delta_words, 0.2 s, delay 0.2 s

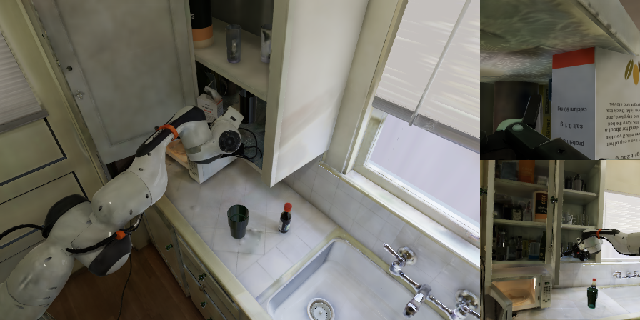R -99 692 977, -20 43 88, -97 0 -22, 88. Camera 1098, 0 68 74, 100 0 0

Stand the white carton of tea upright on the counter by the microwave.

R right 1 up 2 near 1 tipaway 0 close 1
